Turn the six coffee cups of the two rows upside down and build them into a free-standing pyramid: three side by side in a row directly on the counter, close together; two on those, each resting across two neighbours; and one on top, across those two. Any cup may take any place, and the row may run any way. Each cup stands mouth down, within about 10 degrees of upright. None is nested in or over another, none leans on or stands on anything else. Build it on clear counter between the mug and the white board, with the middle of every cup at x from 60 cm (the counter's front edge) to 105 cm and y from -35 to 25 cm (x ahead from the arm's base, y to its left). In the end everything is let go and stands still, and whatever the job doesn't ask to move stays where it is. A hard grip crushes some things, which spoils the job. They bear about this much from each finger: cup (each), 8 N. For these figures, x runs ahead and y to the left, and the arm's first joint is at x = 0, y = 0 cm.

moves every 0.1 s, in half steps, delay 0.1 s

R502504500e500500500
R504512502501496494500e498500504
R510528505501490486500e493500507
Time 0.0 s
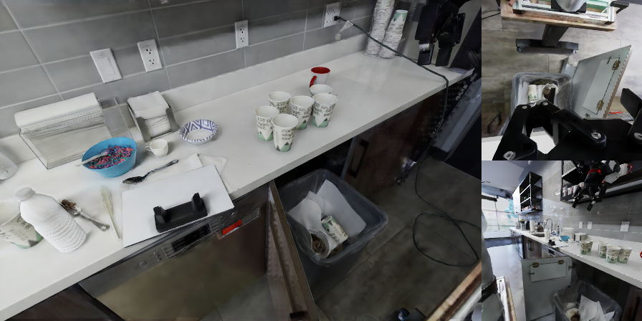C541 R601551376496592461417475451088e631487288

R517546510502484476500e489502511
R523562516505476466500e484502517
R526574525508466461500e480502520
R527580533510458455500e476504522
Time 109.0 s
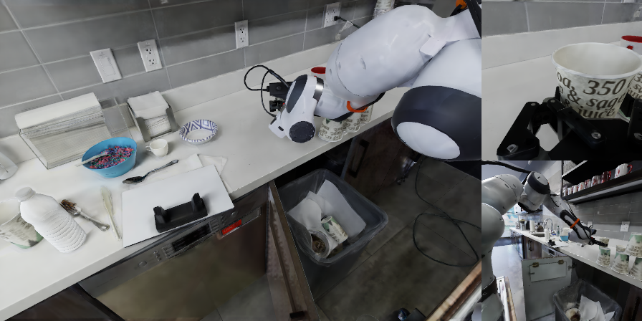C541 R543608467504522598600498496075e571527318

R607406436507496495500
R607406434515494485500
R605404434530492479500
R599404431539492476500
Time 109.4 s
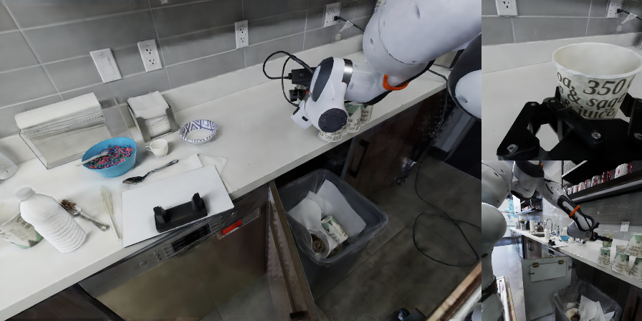C541 R561594460505518598600491496075e578513311

R589410434545492474500e558430443
R577414435547492474500e551444453
R558426441547492472500
R542434446547494470500
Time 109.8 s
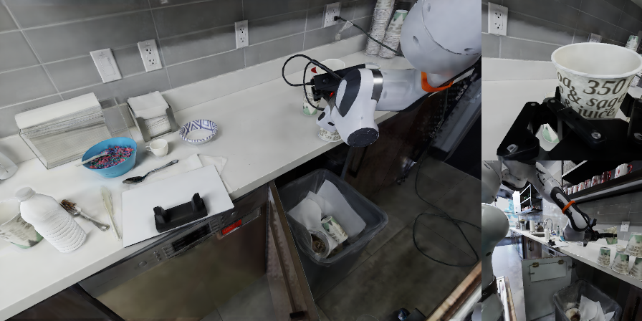C541 R577584451506497600597477493075e584505303

R513448465533498433500
R492460483520506395500
R478462502511514368500
R473464511508518356500
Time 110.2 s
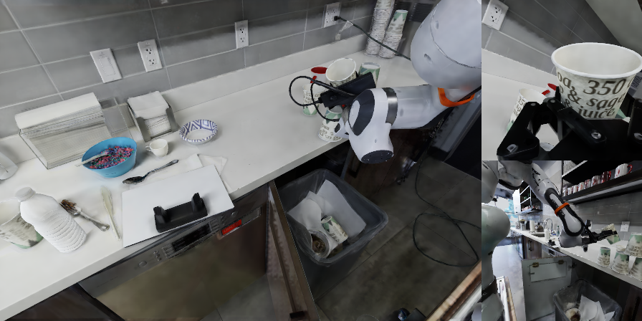C541 R584581444506484599583446486075e582505298

R472468515505520350500
R472474515503522348500
R470472517503524348500
R466470519505522346500
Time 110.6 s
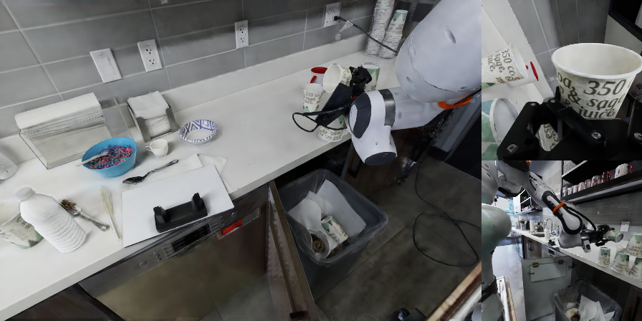C541 R585580443506483598521404483075e574510293

R462470522505522346500e404614456
R459470524505522344500e406624459
R459472524503522344500
R457472524504522342500
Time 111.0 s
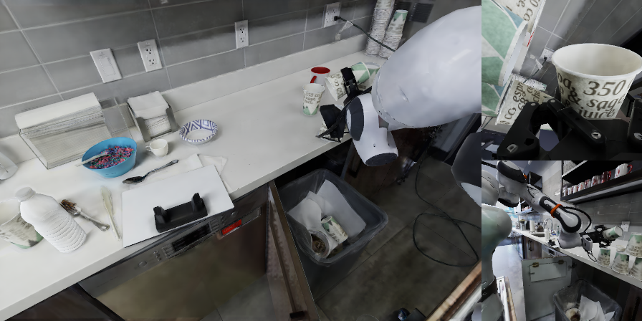C541 R586580443506483598446416489075e564521287

R456472522504522342500
R454474522504522342500
R478488520505512386500
R500498520507504430500
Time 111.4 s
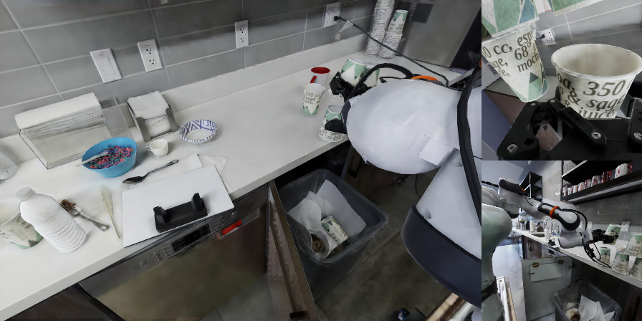C541 R587579443507482598403476502075e555536282

R504502519506498462500
R506516519504496478500
R502526520503494486500
R496532522503492492500
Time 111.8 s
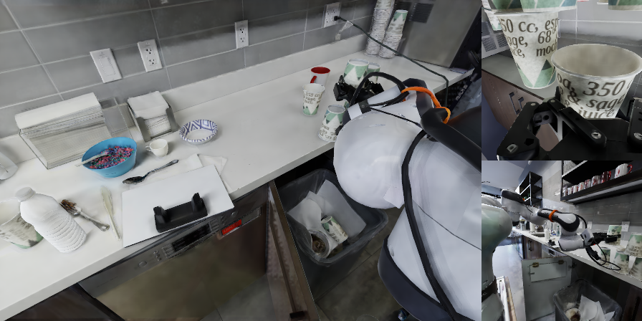C541 R591580443507480598400496506075e551547281

R492528521503490494500
R486522521504490496500
R480518520506490497500
R476516520506488499500
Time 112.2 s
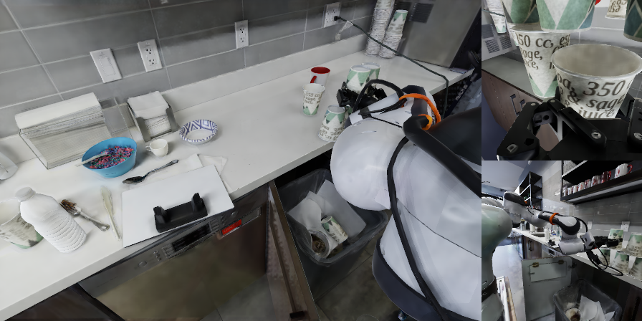C541 R595585443507481598400498507075e551549283

R474516520506488499500
R474512520506490499500
R474510522506490499500
R474512522506490499500
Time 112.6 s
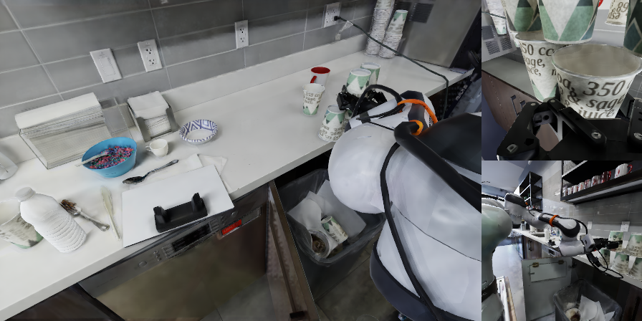C541 R595588443507480598400498506075e550551283

R472508521504490498500
R472504523504490498500
R472500523504490498500
R472498523506490499500
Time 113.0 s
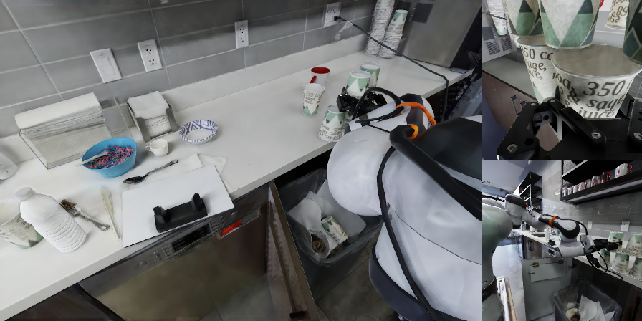C541 R595589442507480598400498507075e550552284

R472498523506490499500
R472498523504490498500
R476502522504490498500
R480502518502494500500
R487504513
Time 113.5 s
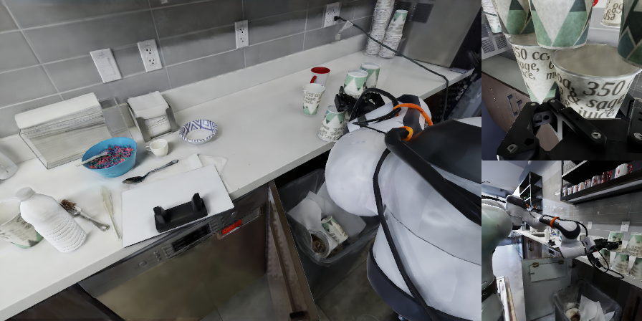C541 R593589444504478598400498503075e550553284

R493502507
hold
hold
hold
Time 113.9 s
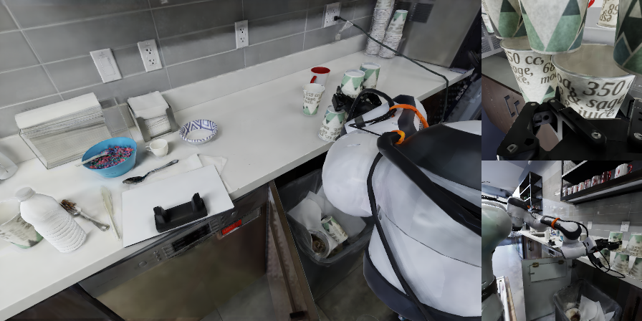C541 R592589446502478597400499502075e550555286

hold
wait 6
R502500496498500500513
R502500496498500500513
R502498496500500500511
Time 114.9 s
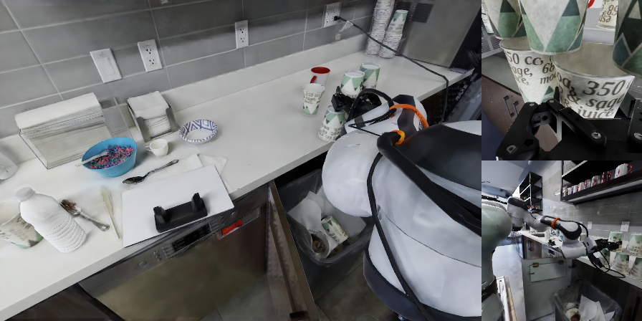C541 R591590446502478598400499502081e550555286

R502498496
R500498496
R500498498
R498496498
R498496498
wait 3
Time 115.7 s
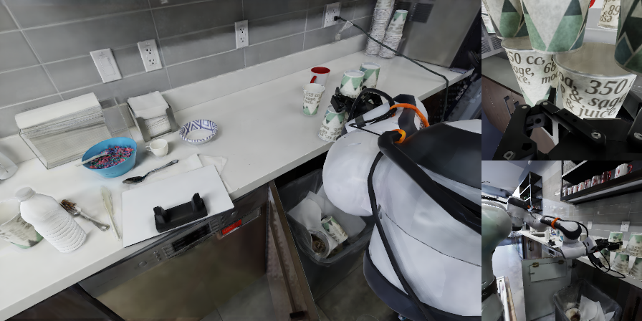C541 R592589446502478598400499502088e550554286

R499498490
R498498482
R497496468
R498494456
R498490443
